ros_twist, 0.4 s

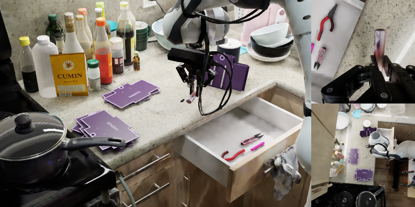R 607 -199 60, 0 0 -100, 90 43 0, 18. Camera -243 638 764, 66 -52 -54, -62 -78 0

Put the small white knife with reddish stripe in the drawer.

twist: {linear: {x: -0.004, y: -0.004, z: 0.000}, angular: {x: 0.00, y: 0.00, z: 0.02}}
gripper: {position: 0.000}
